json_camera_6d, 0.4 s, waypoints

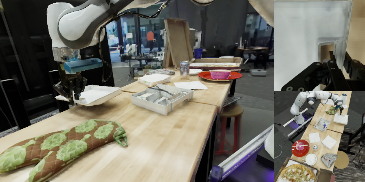R -254 41 588, -2 93 37, -55 30 -78, 20. Camera 276, -9 -94 -32
{"arm": {"position": [-0.254, 0.041, 0.588], "rotation": [0.838, 0.213, -0.503, -0.546, 0.300, -0.782], "gripper": 0.020}}

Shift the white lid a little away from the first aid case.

{"arm": {"position": [-0.184, 0.042, 0.577], "rotation": [0.999, 0.049, 0.013, -0.003, 0.316, -0.949], "gripper": 0.000}}
